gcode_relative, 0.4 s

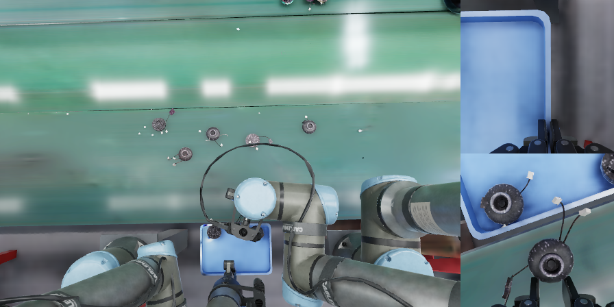R 167 -24 15, 0 0 -100, 31 95 0, 25. L -39 30 -23, 14 -10 -99, -99 0 -14, 6. Camera 143 16 862, 19 1 -98, -2 -100 -2

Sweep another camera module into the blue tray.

T1 G91 G1 X-46.7 Y10.9 Z0.2 A-0.1 B0.0 C6.4 S24.3
T2 G91 G1 X0.0 Y0.0 Z0.0 A0.0 B0.0 C0.0 S0.0
